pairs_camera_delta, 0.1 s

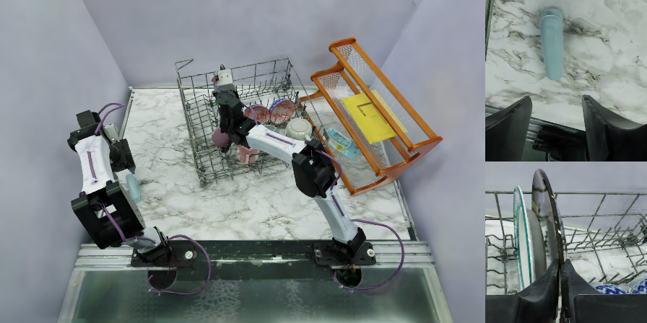R -40 -255 967, -2 -84 54, 98 -14 -17, 5. L -399 36 895, -11 26 96, 91 -35 20, 52. Camera 948, 1 -49 -87

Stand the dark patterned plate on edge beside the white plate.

R: position x=+1 y=-1 z=-3 rotation rx=+0.3 ry=+0.1 rz=+0.4 grip=-5 | L: position x=+0 y=+0 z=+0 rotation rx=-0.1 ry=+0.1 rz=+0.0 grip=+1
